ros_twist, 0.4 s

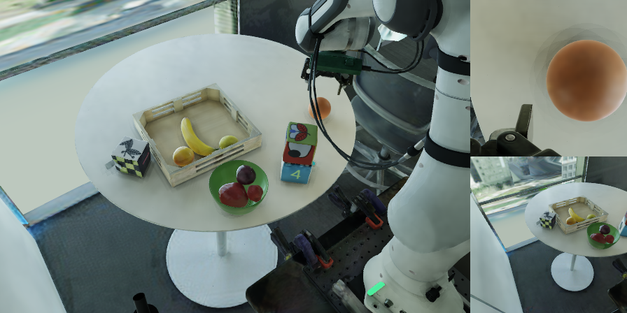R 525 -255 107, 0 0 -100, 74 68 0, 87. Camera -72 493 879, 53 -37 -76, -57 -82 0

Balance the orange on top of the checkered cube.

twist: {linear: {x: 0.000, y: 0.001, z: -0.025}, angular: {x: 0.00, y: 0.00, z: 0.00}}
gripper: {position: 0.088}
